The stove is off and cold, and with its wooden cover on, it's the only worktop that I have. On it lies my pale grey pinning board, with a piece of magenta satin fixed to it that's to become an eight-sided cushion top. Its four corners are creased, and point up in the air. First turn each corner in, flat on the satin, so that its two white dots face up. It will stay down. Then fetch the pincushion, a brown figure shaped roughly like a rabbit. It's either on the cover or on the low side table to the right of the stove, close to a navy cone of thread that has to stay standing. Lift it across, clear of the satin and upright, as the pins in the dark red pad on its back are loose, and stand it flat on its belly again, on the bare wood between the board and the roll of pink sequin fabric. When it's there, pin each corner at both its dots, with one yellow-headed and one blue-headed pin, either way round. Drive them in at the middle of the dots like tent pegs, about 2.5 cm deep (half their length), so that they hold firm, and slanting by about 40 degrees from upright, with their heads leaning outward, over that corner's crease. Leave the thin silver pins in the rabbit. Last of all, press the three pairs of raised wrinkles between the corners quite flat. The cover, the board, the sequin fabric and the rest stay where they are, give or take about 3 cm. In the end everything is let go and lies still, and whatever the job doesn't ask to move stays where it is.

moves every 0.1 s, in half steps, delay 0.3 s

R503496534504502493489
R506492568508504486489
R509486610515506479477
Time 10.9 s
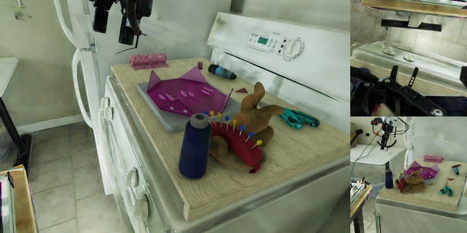C532 R474521338479597485434497575088e389454285

R508480640518508473486
R508478651521510470473
R511478654521510470483
R512478653523512472472
R512480653523512472479
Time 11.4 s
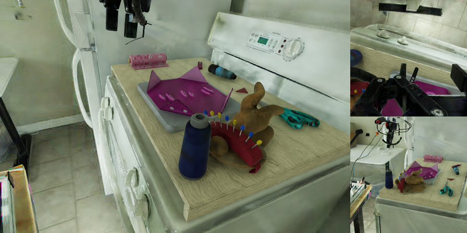C532 R475520350487599491435499576067e388454285

R513480654524512473474
R513480654524512473484
R512480653521510473473
R515480650521510473480
R516482631517510474481
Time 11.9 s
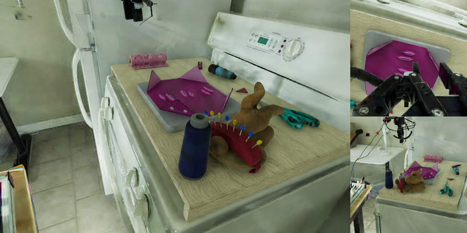C532 R477515381510599507439501579032e389454289

R516484612514510477490
R514490571508506486492
R511494540506504491500
R511496517
R510496507
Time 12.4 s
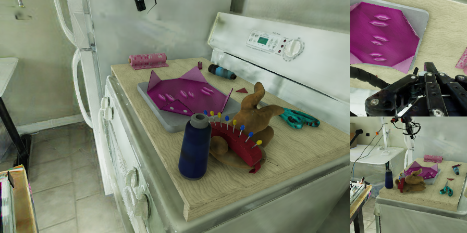C532 R478512406526595518443500582001e393453295

R507496504
R506496503
R506498503
hold
hold
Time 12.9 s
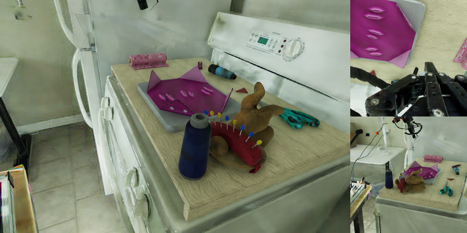C532 R479512409528594520443500582000e394453296

hold
hold
hold
hold
hold
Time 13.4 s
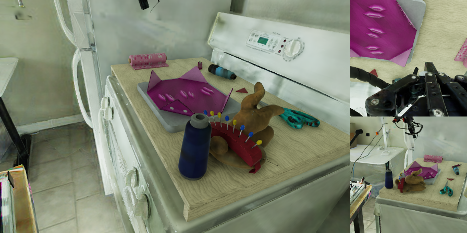C532 R480512409529594519444500583000e395453297

R489536500493500510500
R479572502487500518500
R466614500480500528500
R456642502476500535500
R451656502475502540500
R448658502476502541500
R455654500482502535500
R462648499486502528500
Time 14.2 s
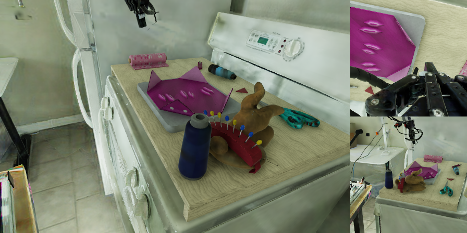C532 R478524410521597512444502583000e399453301

R486622492493502518500
R507600487497502511500
R534560477500502506500
R556528466
R575506459
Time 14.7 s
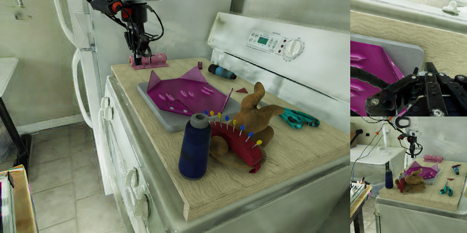C532 R473554411502600499444502583000e411455312

R585496457
R582496463
R578502467
R559514474500494503500
R544524481500494503500
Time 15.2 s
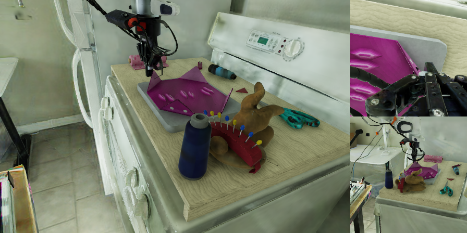C532 R484560406501600499446501584000e416457314

R527530487
R516530493
R508526494
R506522494
R504522493
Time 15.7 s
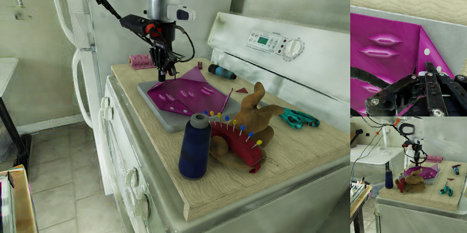C532 R493563402500600500446501584000e420458315

R503522492
R501524490
R500528489
R499522487
R499522487
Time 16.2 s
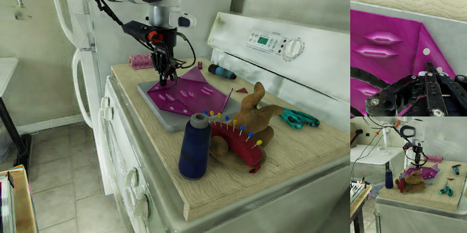C532 R493566403500600500446500584000e422459316

R500492492
R503464497
R519452535
R534444571
R546450604
R554464627
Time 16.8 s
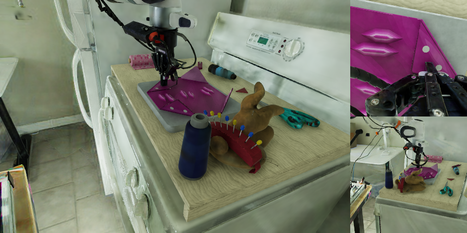C532 R494565404501600501445500584000e423459317

R570482634497500503500
R583494633
R605512601503500500500
R625524573507502496500
R615530524
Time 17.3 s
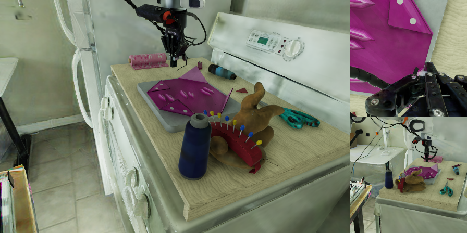C532 R503556423503600502444500583000e432466325

R595526487500500500500
R549514456496496504500
R510500436492494506500
R477492421490494507500
R456490408490494510500
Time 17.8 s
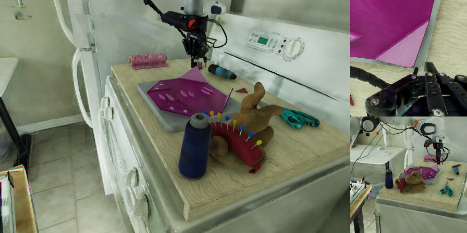C532 R520560433505600505446498584000e443478335

R444492400492494509500
R439496394492496509500
R443506410494496509500
R450516425497496506500
R462524448500496506500
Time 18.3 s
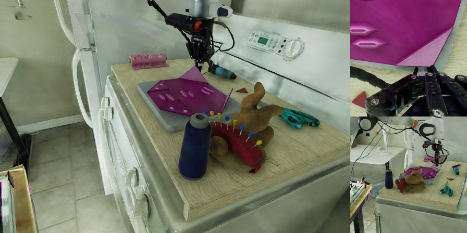C532 R523561424504600502446500584000e444476332

R470528462501496504500
R476526470501496504500
R482522476501496504500
R483518477
R486516480
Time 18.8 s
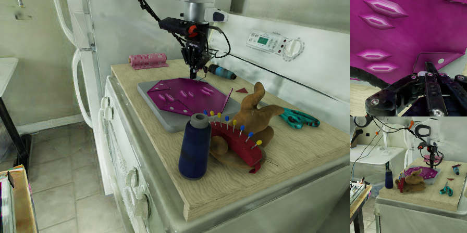C532 R518564415502600499445502584000e440471327

R486520483
R486524483
R486522483
R486522483
R486522483
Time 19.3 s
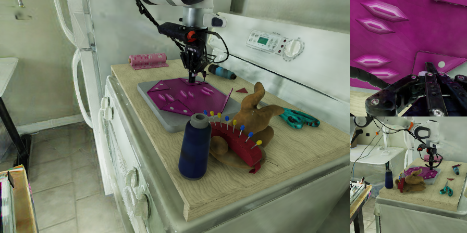C532 R518567414502600498445502584000e440471327

R486522483
R486522483
R486522483
R486522483
R486522483
R491494480501494504500
R497466477501492504500
R527456456501476504500
R555450439501460504500
R576454423500450506500
R586464419500444508500
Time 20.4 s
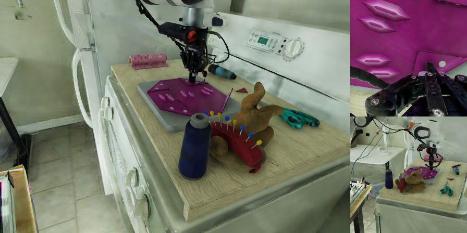C532 R518566413503600499444502583000e440470327

R586472422500442508500
R589480430500440508500
R587486435500440508500
R589488436500440508500
R579498418499450507500
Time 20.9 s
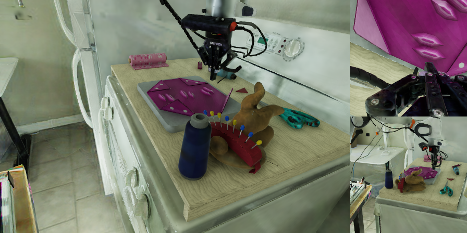C532 R533559402504600500424503565000e443471323

R569506396499458507500
R541516382500472506500
R516522375500482506500
R471518418500488506500
R432510461501492504500
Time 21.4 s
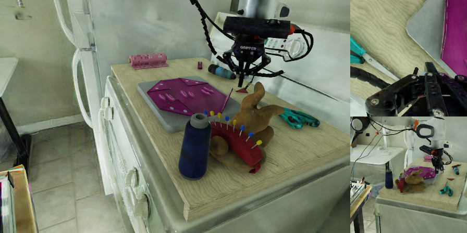C532 R552558385502600500407502537000e451475320

R401498500503494503500
R386490522504494501500
R381488526
R386490525
R400502516
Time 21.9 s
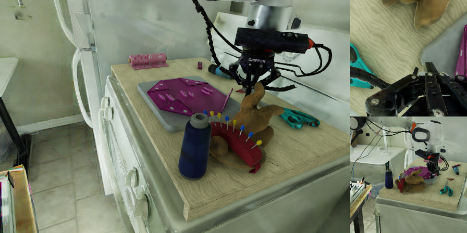C532 R550562375500600499405501532000e449472315

R412512509
R435522500
R452528495
R465526490
R472522492
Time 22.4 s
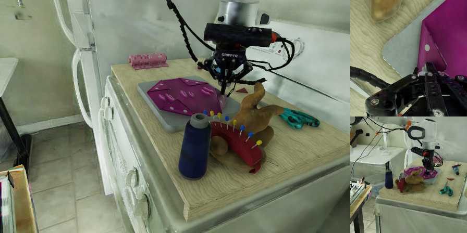C532 R537561381501600499405501530000e441466315

R475518492
R479516493
R480518492
R482522493
R482520493
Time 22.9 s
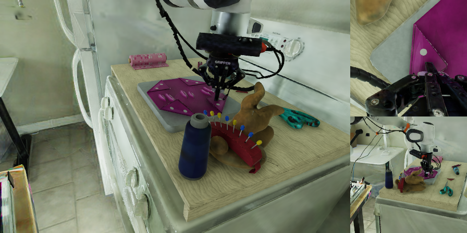C532 R533566381501600499405501530000e439465315

R482520493
R474492489
R467462487
R456432479
R446404472
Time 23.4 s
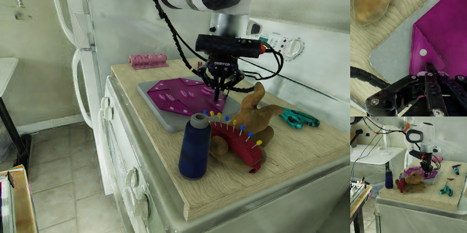C532 R533567381501600499405501530000e439465314

R422400445500506503500
R405408423501508504500
R386438393500512506500
R374462372500514506500
R366478359501516504500
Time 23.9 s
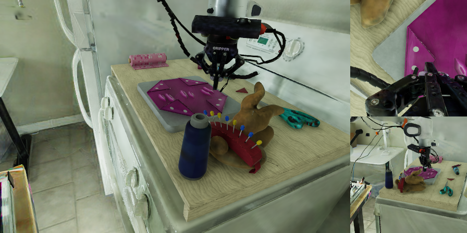C532 R529555379502600500405502531000e432461312

R361484356503516503500
R367508368503514503500
R375530379504512501500
R409564424506506500500
R443588466507502499500
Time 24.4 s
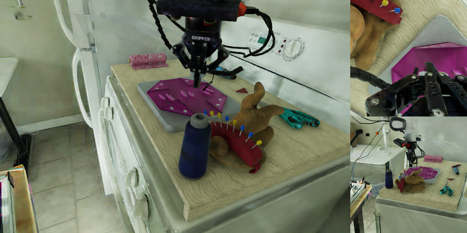C532 R513548360501600498409501540000e413454303

R476572513508500500500
R497548545507498501500
R510520572507500501500
R519506589507500501500
R526500593506502503500
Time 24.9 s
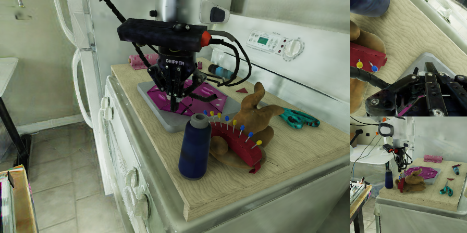C532 R502558349501600497410502544000e402453299

R529500590
R526510576
R523518562
R514526540
R511528523
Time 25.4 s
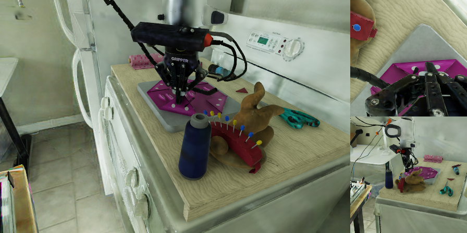C532 R505560362502600499410502544000e409453302

R506526511
R503522506
R500520503
R499518501
R499520501
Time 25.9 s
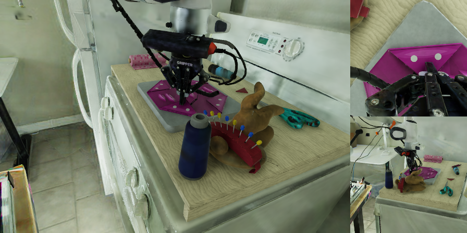C532 R508565370500600500410500544000e417455306

R497524500
R496520499
R494518497
R494488497
R494456497
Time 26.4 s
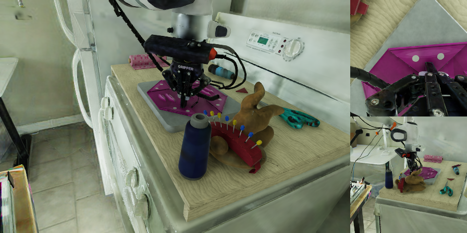C532 R509567370500600500410500544000e418456307

R497418497500506500500
R499386496500514500500
R504366493501528499500
R508360491501538499500
R513366490503546500500
R516376490504550501500
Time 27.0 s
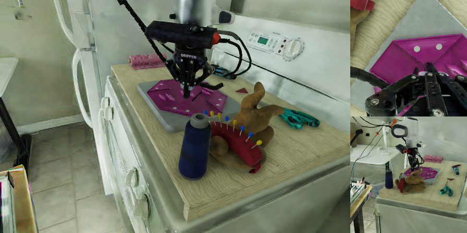C532 R511558371501600500412501547000e417455306

R520384491504552501500
R521388490504552501500
R523388491504552501500
R523386491504552501500
R521396493504548501500
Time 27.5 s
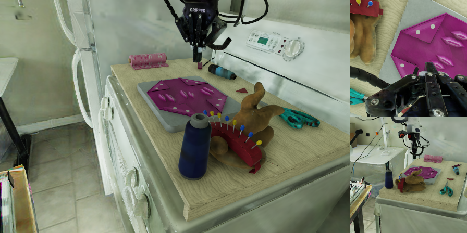C532 R515536372505600501427503568000e413454304

R523406494503546503500
R516440496501530504500
R508470494500518506500
R504492493499508507500
R500502492497504506500
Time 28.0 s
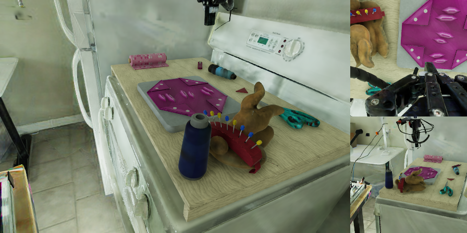C532 R520515372509600503452501588000e413454304

R499502490497502506500
R494500489
R494498492
R494496494
R496498499
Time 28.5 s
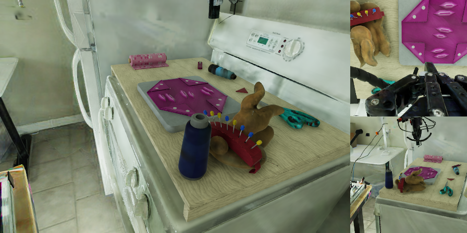C532 R521512372508600503459501591000e416455305

hold
hold
hold
R517512469492490506524
R534524435483482511524
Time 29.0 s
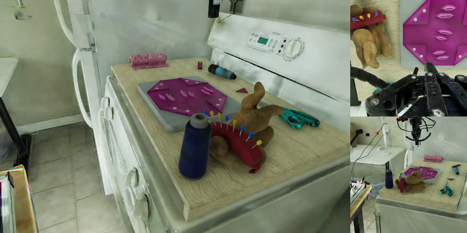C532 R521512371507600502459501591000e416455305

R559540395473472518540
R579550372469466523540
R589562365468464524540
R590570367469464526540
R576574392475472520540
